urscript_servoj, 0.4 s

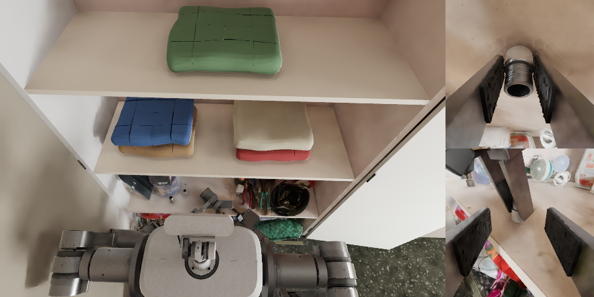R joints 91 -92 -93 -51 110 49 -132, 403 -83 44, 64 75 -17, 76 -65 1, 49. L joints -105 -113 -54 65 25 -73 -44, 453 -24 27, 39 0 -92, -3 100 -1, 26. Camera -130 -50 1470, 57 1 -82, 3 -100 1
servoj([1.5940, -1.6055, -1.6201, -0.8906, 1.9231, 0.8539, -2.3103]) # right
rq_move(121) # right
servoj([-1.8244, -1.9651, -0.9509, 1.1292, 0.4283, -1.2691, -0.7738]) # left
rq_move(185) # left

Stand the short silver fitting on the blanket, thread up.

servoj([1.5933, -1.6054, -1.6206, -0.8876, 1.9218, 0.8525, -2.3135]) # right
rq_move(123) # right
servoj([-1.8261, -1.9640, -0.9510, 1.1277, 0.4265, -1.2677, -0.7744]) # left
rq_move(126) # left
